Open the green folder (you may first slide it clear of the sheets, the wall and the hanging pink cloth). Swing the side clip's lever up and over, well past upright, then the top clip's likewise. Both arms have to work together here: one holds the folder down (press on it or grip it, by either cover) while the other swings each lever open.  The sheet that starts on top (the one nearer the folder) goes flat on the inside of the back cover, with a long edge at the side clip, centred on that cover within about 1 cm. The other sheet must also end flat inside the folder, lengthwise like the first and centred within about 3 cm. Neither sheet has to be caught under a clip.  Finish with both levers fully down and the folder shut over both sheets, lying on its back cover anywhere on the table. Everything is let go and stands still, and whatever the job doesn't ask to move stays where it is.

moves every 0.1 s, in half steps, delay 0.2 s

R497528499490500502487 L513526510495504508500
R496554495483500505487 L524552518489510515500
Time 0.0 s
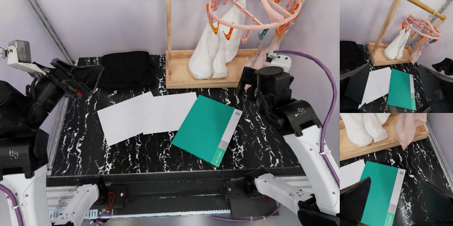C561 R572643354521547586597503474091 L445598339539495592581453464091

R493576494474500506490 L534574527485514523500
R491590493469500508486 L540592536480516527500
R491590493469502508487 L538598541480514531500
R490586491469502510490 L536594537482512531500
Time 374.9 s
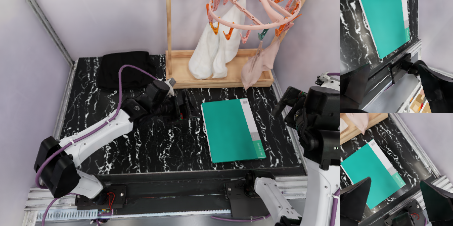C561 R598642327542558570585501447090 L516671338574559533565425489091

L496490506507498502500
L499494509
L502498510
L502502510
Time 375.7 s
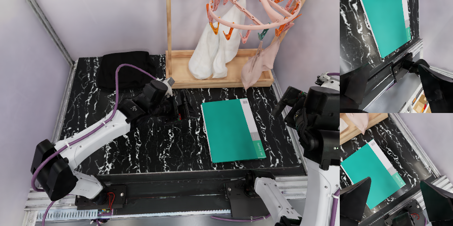C561 R598642327542558570585501447090 L515670338573559534566426486091

L504500505
L503498503
L503498503
L503498503
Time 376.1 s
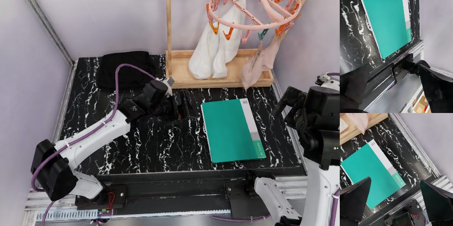C561 R598642327542558570585501447090 L514670338572559535567427486091

L503500503
hold
hold
hold
hold
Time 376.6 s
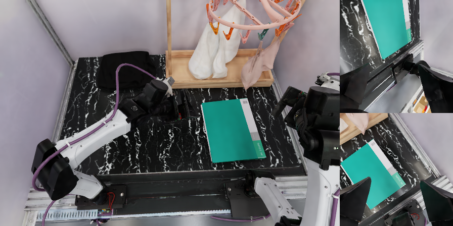C561 R598642327542558570585501447090 L515670339572559535567427486091

hold
hold
hold
hold
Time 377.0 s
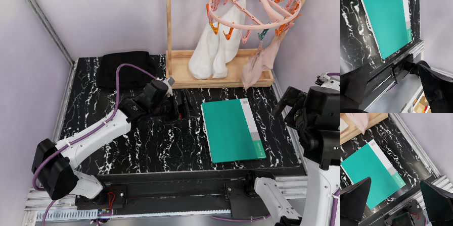C561 R598642327542558570585501447090 L515670339572559535567427486091

hold
hold
hold
hold
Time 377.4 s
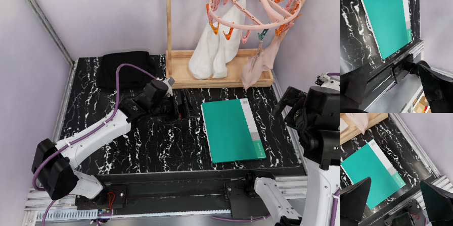C561 R598642327542558570585501447090 L515670339572559535567427486091

hold
hold
hold
